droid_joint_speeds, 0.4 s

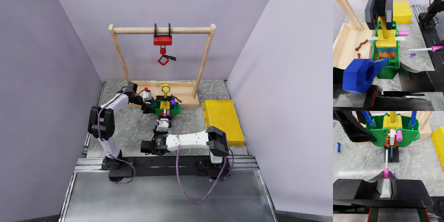R joints 85 103 78 -58 66 85, 165 31 172, 92 -1 -40, -4 -100 -6, 16. L joints -14 104 74 -34 69 62, 343 77 170, -5 -94 -33, -100 6 -1, 70. Camera -184 0 968, 53 -1 -85, -1 -100 0

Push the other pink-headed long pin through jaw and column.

[-0.04, 0.05, 0.00, -0.03, 0.09, 0.00, 1.00, 0.00, 0.00, 0.00, 0.00, 0.00, 0.00, 0.67]
